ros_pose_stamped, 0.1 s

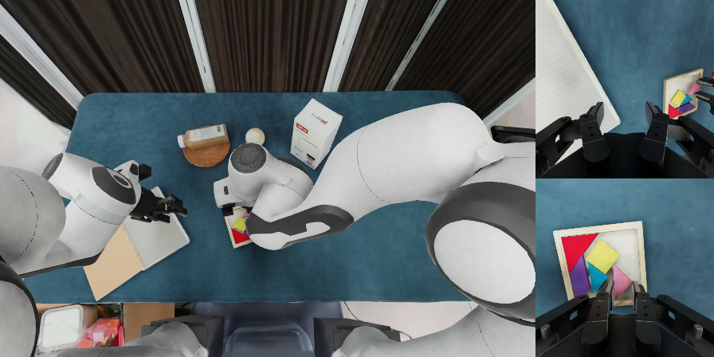R 376 60 39, 0 3 -100, 97 24 0, 22. L 342 276 75, -1 -44 -90, 21 -88 43, 54. Camera 123 11 856, 40 0 -92, 2 -100 0
right_pose: {position: {x: 0.3762, y: 0.0599, z: 0.0394}, orientation: {x: -0.615, y: -0.789, z: -0.010, w: 0.009}}
right_gripper: {position: 0.0221}
left_pose: {position: {x: 0.3422, y: 0.2757, z: 0.0753}, orientation: {x: 0.969, y: 0.100, z: -0.028, w: 0.222}}
left_gripper: {position: 0.0538}

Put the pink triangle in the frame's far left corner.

right_pose: {position: {x: 0.3700, y: 0.0586, z: 0.0604}, orientation: {x: -0.696, y: -0.718, z: -0.001, w: -0.011}}
right_gripper: {position: 0.0121}
left_pose: {position: {x: 0.3423, y: 0.2757, z: 0.0754}, orientation: {x: 0.969, y: 0.101, z: -0.028, w: 0.222}}
left_gripper: {position: 0.0540}
